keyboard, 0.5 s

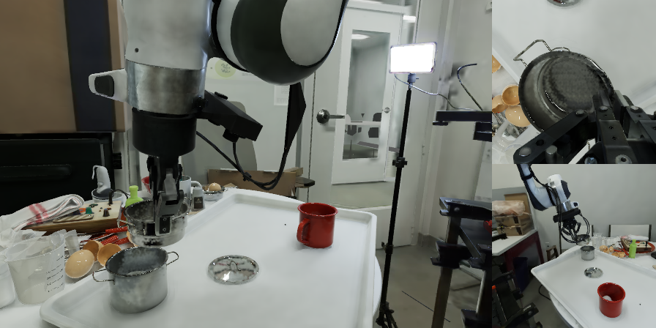R -115 164 389, -12 97 21, 40 24 -89, 9. Camera 323, 0 20 98, 100 -1 0

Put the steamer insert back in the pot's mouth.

> a21 f12 w8 x9
